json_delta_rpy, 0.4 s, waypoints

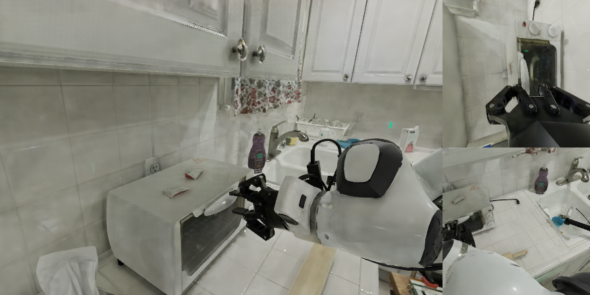R 599 43 196, 84 -46 -30, -27 13 -95, 39. Camera 484 503 471, 31 -90 -29, -94 -34 4

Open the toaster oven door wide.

{"arm": {"position": {"x": 18.2, "y": -5.2, "z": -4.3}, "rotation": {"roll": 1.0, "pitch": 0.1, "yaw": -0.8}, "grip": 0.41}}
